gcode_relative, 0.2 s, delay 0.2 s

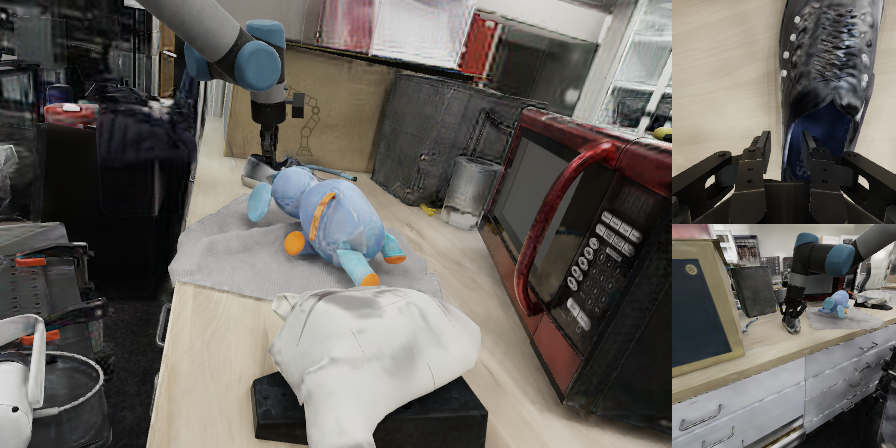R 518 382 56, 18 20 -96, -17 -96 -23, 28. Camera 379 -552 297, 31 88 -36, 95 -26 18

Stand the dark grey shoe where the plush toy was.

G91 G1 X-3.1 Y-4.2 Z41.3 A0.0 B-0.1 C-0.2 S50.3
